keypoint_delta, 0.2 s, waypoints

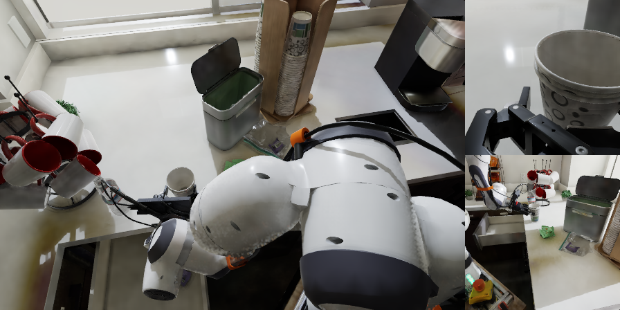R -173 718 398, -3 33 94, 100 0 3, 88. Camera 789, -1 81 59, 100 1 0

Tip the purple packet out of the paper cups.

R501500499495500500504500501
